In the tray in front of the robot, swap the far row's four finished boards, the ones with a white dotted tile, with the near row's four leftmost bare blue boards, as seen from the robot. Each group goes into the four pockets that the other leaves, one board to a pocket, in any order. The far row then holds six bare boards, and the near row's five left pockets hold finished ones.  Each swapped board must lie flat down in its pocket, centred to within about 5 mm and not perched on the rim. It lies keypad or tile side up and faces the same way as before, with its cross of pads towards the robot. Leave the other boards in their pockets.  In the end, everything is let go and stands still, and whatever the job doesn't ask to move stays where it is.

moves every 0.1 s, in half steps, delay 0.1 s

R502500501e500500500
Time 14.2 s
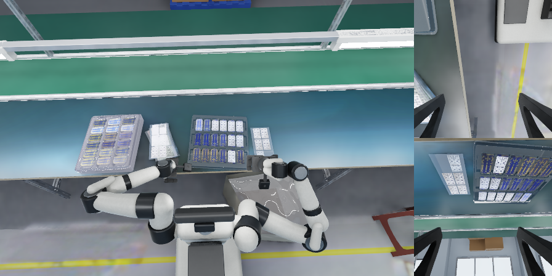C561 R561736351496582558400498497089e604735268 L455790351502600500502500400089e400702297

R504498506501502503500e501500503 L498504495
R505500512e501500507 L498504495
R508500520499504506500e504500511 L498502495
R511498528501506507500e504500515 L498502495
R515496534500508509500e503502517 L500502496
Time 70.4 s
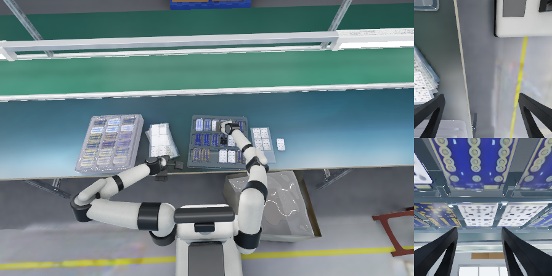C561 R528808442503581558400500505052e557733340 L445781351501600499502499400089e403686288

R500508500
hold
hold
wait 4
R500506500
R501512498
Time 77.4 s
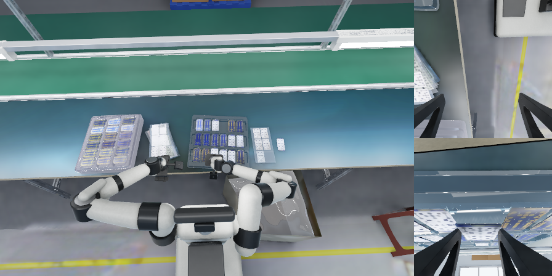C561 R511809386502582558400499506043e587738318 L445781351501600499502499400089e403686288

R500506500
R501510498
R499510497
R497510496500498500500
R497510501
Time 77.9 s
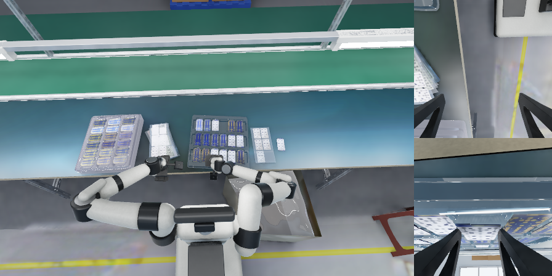C561 R511810386503581558400500506043e586739318 L445781351501600499502499400089e403686288

R498514499
R498510499
R498506499
R498504499500500500500
R498504499
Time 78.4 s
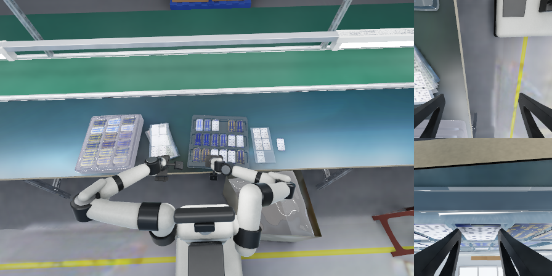C561 R511812386503581558400500505043e586740317 L445781351501600499502499400089e403686288

hold
hold
hold
hold
R500500500501500498514
R500500500500500500508
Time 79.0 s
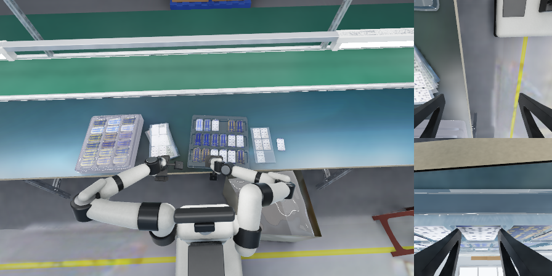C561 R511813386503581558400500505046e586740318 L445781351501600499502499400089e403686288

hold
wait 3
R502498501
R504496502
R502484501
R503474499
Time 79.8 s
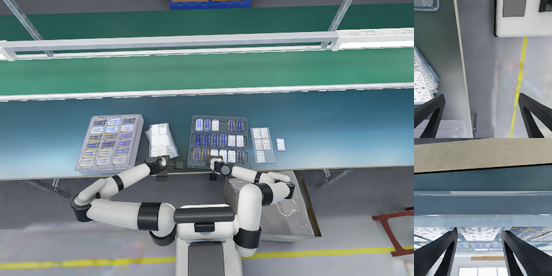C561 R511813386503582557400500505052e585740318 L445781351501600499502499400089e403686288

R487466500
R473460505
R455472505
R447482503
R452492503
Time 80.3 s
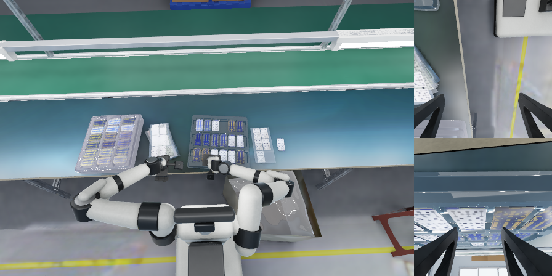C561 R504807385502582557400498505052e584740320 L445781351501600499502499400089e403686288

R474498503
R479502501
R482506500
R484506501
R486504502
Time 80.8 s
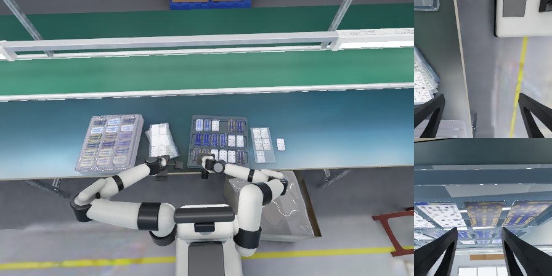C561 R498806387502582558400498506052e579743322 L445781351501600499502499400089e403686288

R490502502
R496506500
R500510500
R503514499
R500512500
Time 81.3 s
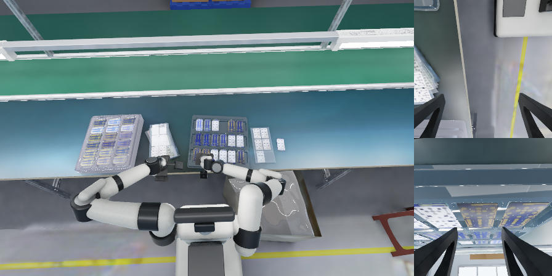C561 R498808387503581558400499506052e578744323 L445781351501600499502499400089e403686288

R498508499
R496502498
R496500498
R496500498
R496502498
R496502498
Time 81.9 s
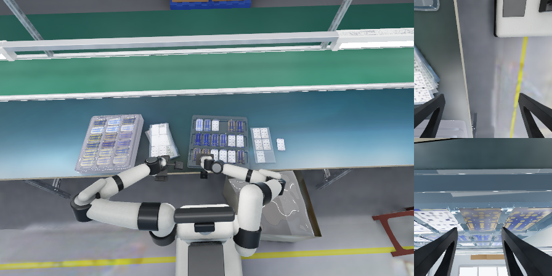C561 R498809387503581558400499506052e578744323 L445781351501600499502499400089e403686288

hold
hold
hold
hold
R501506498
R499512497
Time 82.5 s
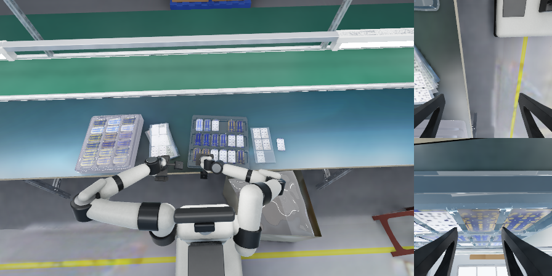C561 R498809387503581558400500505052e577745322 L445781351501600499502499400089e403686288

R499512497
R498510499
R499508502
R502510501
R502506501
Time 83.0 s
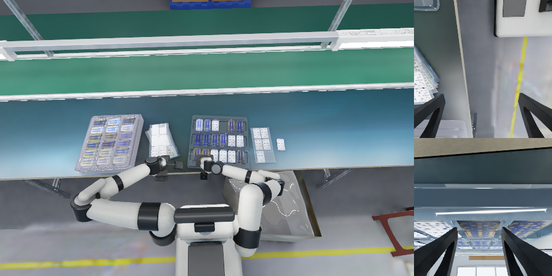C561 R498812387503581558400500505052e577746322 L445781351501600499502499400089e403686288

R499504502
R499504502
hold
hold
hold
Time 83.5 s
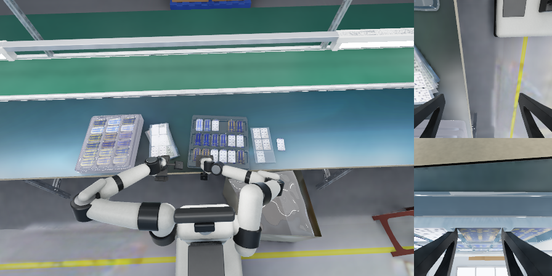C561 R498813387503581558400500505052e577746322 L445781351501600499502499400089e403686288

hold
R501500503500502500487
R500500500500500500487
R500500500500500500494
hold
hold
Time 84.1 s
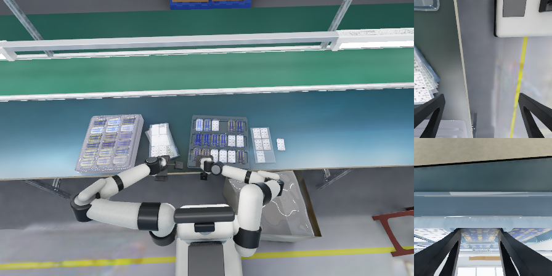C561 R498813387503581558400500505043e577746322 L445781351501600499502499400089e403686288

hold
R504498502501500498506
R505496503
R504486502
R502480501
R503472499
R501462503
R509466518
R521472530
R533476552
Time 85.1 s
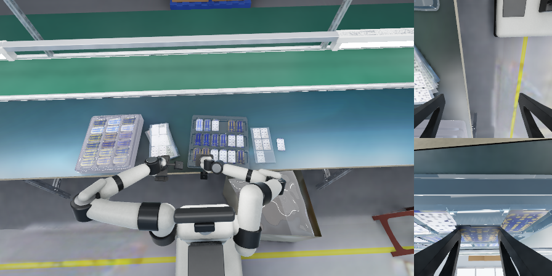C561 R499808387503582557400500505043e578743323 L445781351501600499502499400089e403686288

R536478567
R532488553
R531492551
R530496557
R533494560
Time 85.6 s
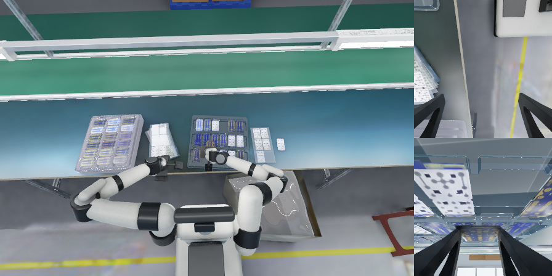C561 R507807401504582557400501505043e578739326 L445781351501600499502499400089e403686288

R525488559
R522492560
R527492558
R529490559
R526490561501498503500
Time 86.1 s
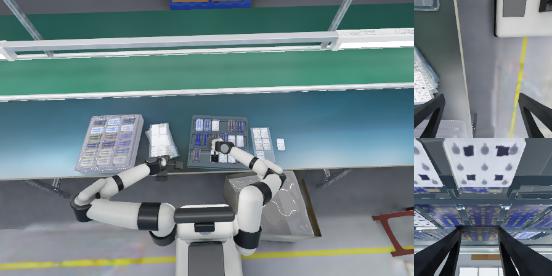C561 R514807414503582557400501505043e575737329 L445781351501600499502499400089e403686288

R526488557
R525488559
R526492561
R526490557
R520490550
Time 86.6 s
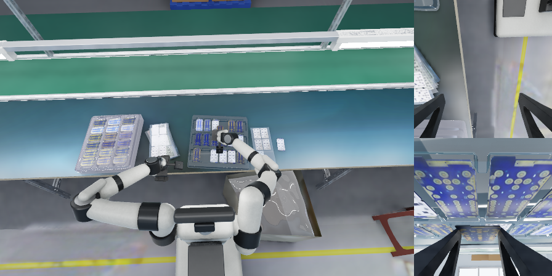C561 R523806429504582558400500506043e570735333 L445781351501600499502499400089e403686288

R512494544
R512496539
R510494534
R501492521
R499496515
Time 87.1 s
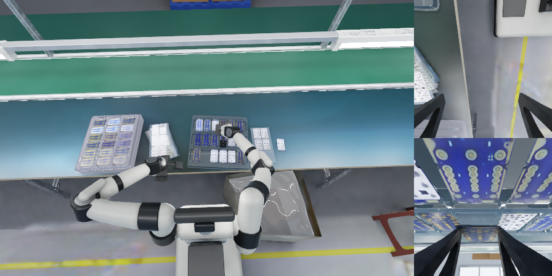C561 R527807437503581558400500505043e563734337 L445781351501600499502499400089e403686288

R502500514
R506502516
R504498515
R497494510
R496496505
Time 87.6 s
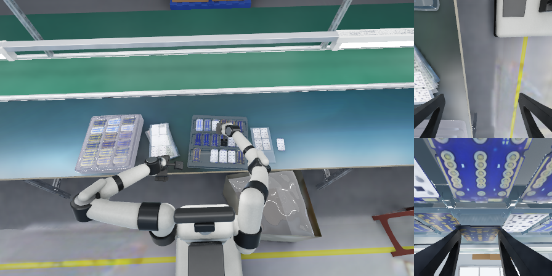C561 R528808440503581558400500505043e560734339 L445781351501600499502499400089e403686288

R496502503
R499506502
R499506502
R498500504
R500496504
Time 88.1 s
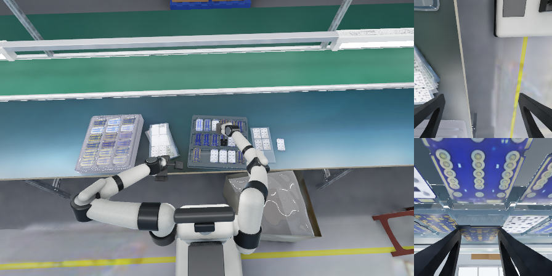C561 R528809440503581558400501504043e559734339 L445781351501600499502499400089e403686288

R500494504
R500494504
R500494504
R498496504
R498496504
R498498504
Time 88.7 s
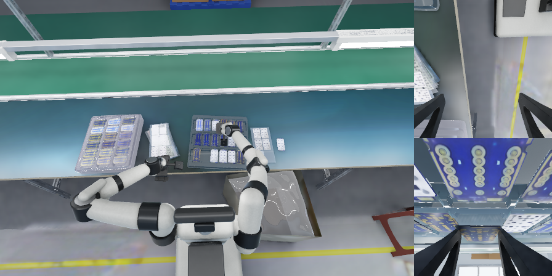C561 R528809441503581558400500504043e558734339 L445781351501600499502499400089e403686288

hold
hold
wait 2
R500506500
R501512498
R499510497
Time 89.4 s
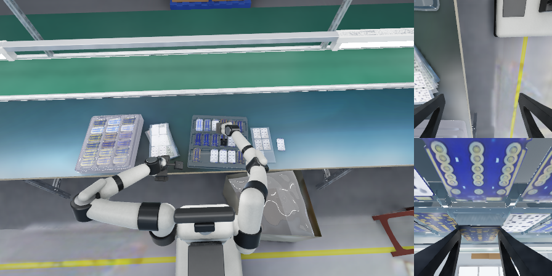C561 R528810441503581558400501504043e558734339 L445781351501600499502499400089e403686288

R498512499
R499512502
R497512501
R498510499
R498508499
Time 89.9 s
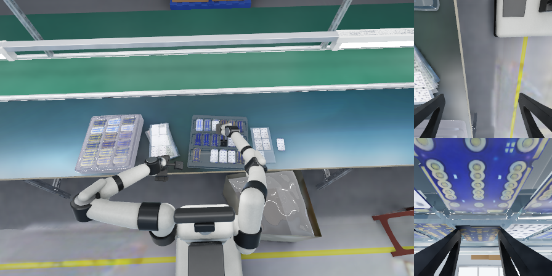C561 R528812441503581558400501504043e556735340 L445781351501600499502499400089e403686288

R500506500
R500506500
R500506500
R501504498
R499504497
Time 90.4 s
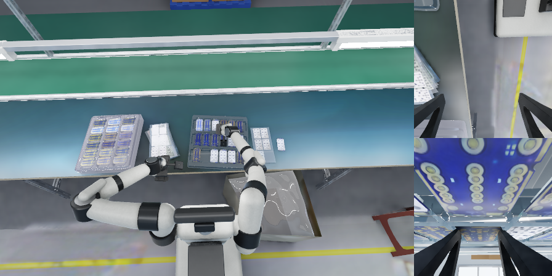C561 R528812441503581559400500504043e556735340 L445781351501600499502499400089e403686288

R499504497
R501504498
hold
hold
R501502498500500500514
R501502498500502500508
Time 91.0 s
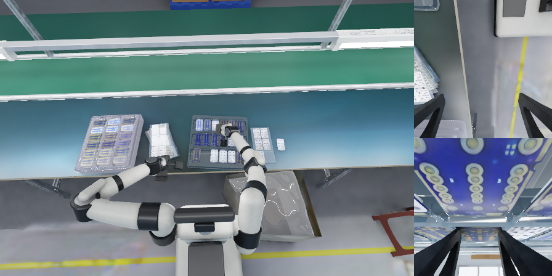C561 R528812441503581559400500505046e556735340 L445781351501600499502499400089e403686288

hold
R496502498
hold
hold
R499502497
R501500498
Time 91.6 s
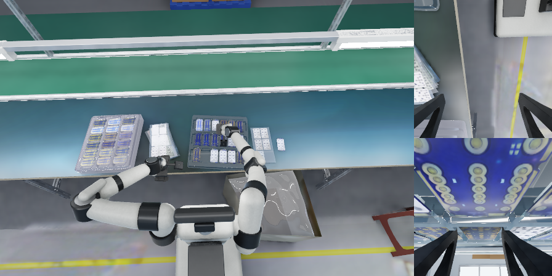C561 R528813441503581559400500506052e556735339 L445781351501600499502499400089e403686288

R500486500
R500474500
R489460504
R481452506
R464462509
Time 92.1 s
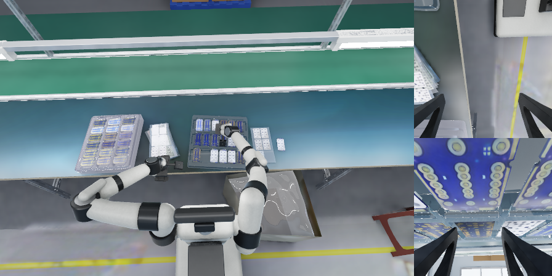C561 R525810439503582557400499507052e557735339 L445781351501600499502499400089e403686288

R457472515
R457486510
R472490507
R487492509504500497500
R490496511
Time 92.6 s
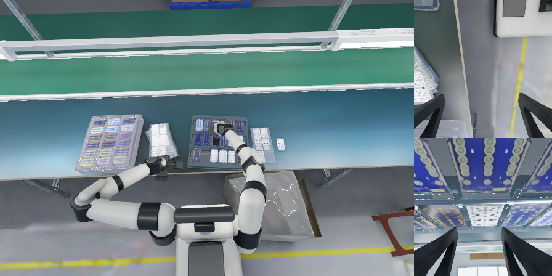C561 R516806441501581558400499504052e553734341 L445781351501600499502499400089e403686288

R491498509
R487494509
R493490510
R503494512
R505498512
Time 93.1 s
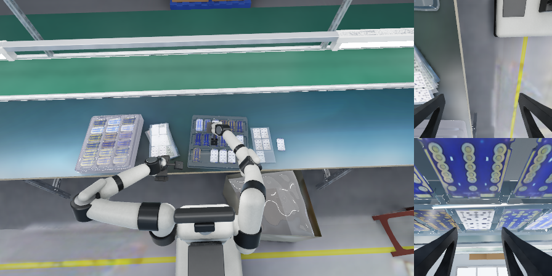C561 R513808441503581558400500505052e550734341 L445781351501600499502499400089e403686288

R505502509
R500500509
R502494510
R502490510
R502488510
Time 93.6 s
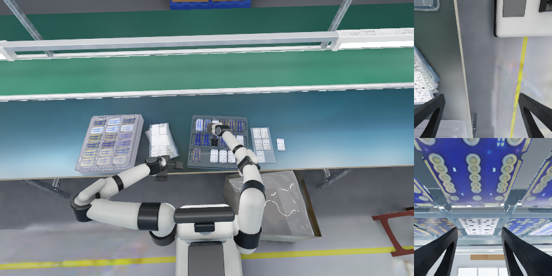C561 R514810441503582558400500505052e549735341 L445781351501600499502499400089e403686288

R502488510
R502488510
R503490508
R503494504
R501496503
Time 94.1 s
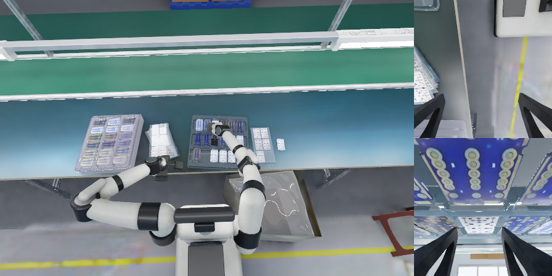C561 R514810441503581558400500505052e548735341 L445781351501600499502499400089e403686288

hold
R502506501
R504512502
R502510501
R496508498
R494510499
R498512499
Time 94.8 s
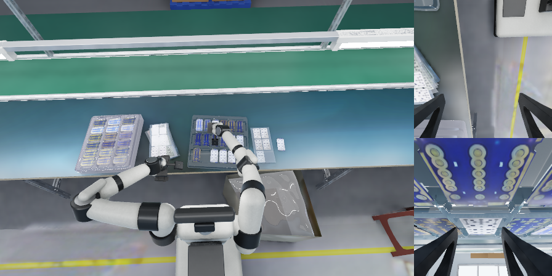C561 R515811442503580559400500505052e547735341 L445781351501600499502499400089e403686288

R499510497
R496508498
R498508499
R496506498
R496504498
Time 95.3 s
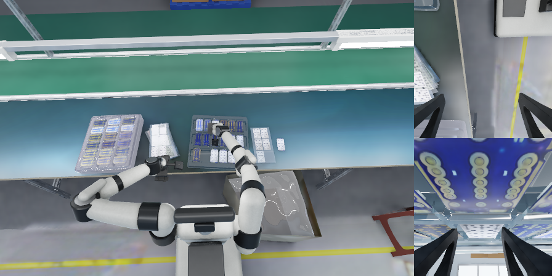C561 R515812442503580559400500505052e546735342 L445781351501600499502499400089e403686288

hold
hold
hold
R499502497500500500487
R501502498500500500487
R501502498500500500493
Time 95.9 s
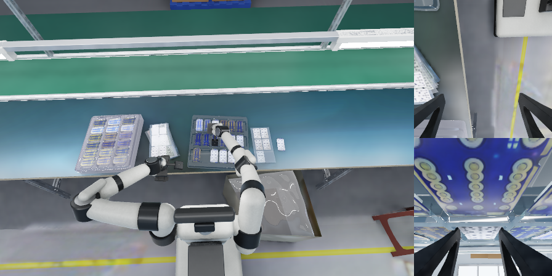C561 R514813442503580559400500505043e546735342 L445781351501600499502499400089e403686288

hold
hold
hold
R502498501500500500506
hold
